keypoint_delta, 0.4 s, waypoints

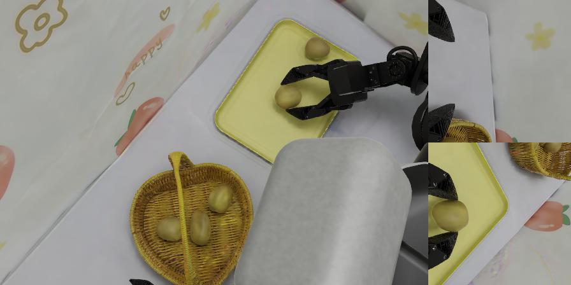R 152 1062 322, -74 68 1, -19 -22 96, 50. L -191 1011 -76, -59 56 57, 70 2 71, 92. Camera 1116, 0 98 21, 100 0 0

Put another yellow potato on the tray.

R507522512492492556512510477
